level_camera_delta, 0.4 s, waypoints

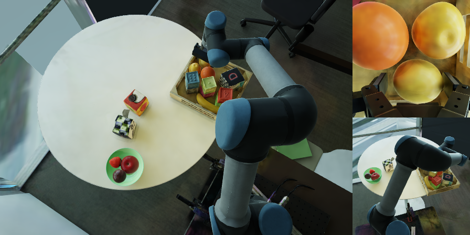R 152 946 565, 0 100 0, -86 0 52, 70. Camera 983, 1 96 28, 100 -1 0

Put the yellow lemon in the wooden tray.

R499471500500500500502
